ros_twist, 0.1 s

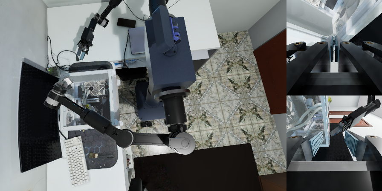R 533 -223 279, 36 93 6, -2 -5 100, 48. L 627 -61 289, 32 -45 -83, 87 49 7, 2. Camera 152 318 1271, -2 -21 -98, -99 12 0

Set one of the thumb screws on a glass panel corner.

right_twist: {linear: {x: 0.000, y: 0.000, z: 0.000}, angular: {x: 0.00, y: 0.00, z: 0.00}}
right_gripper: {position: 0.050}
left_twist: {linear: {x: 0.000, y: 0.000, z: 0.000}, angular: {x: 0.00, y: 0.00, z: 0.00}}
left_gripper: {position: 0.034}
